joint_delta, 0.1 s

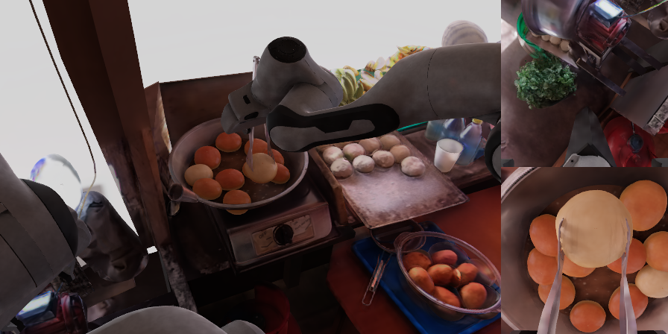R joints 28 17 8 -102 -18 140 -103, 587 91 344, 40 9 -91, -25 97 -1, 52. L joints 32 -59 15 -153 13 95 35, 154 512 408, 0 -1 -100, 75 -66 0, 78. Camera -242 279 983, 72 -15 -67, -20 -98 0

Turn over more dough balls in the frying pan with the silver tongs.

R554436451400351563742499
